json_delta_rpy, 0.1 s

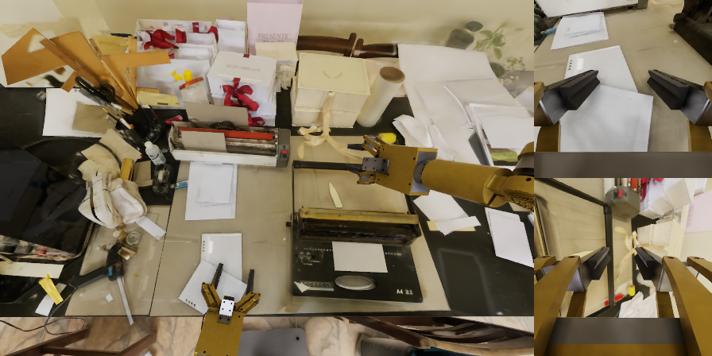R 631 -222 206, 64 13 -76, 77 -7 64, 43. L 388 92 13, 81 -12 -58, -21 -97 -8, 76. Camera 306 34 703, 47 -5 -88, -4 -100 4

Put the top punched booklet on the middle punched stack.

{"right": {"grip": 0.49}, "left": {"position": {"x": -2.3, "y": 0.3, "z": 0.0}, "grip": 0.82}}
